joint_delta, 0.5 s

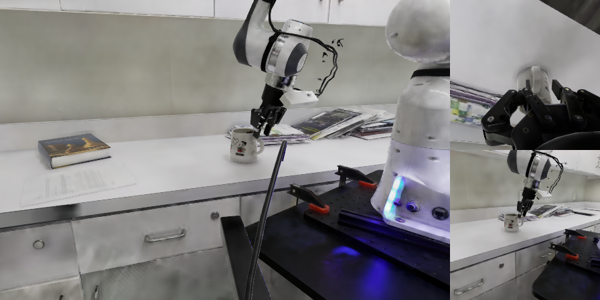R joints -7 11 10 -150 66 183 -66, 473 -59 111, 34 1 -94, -2 100 0, 46. Camera -166 613 334, 74 -60 -29, -63 -78 0

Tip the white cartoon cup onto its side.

R311606692570623579336496
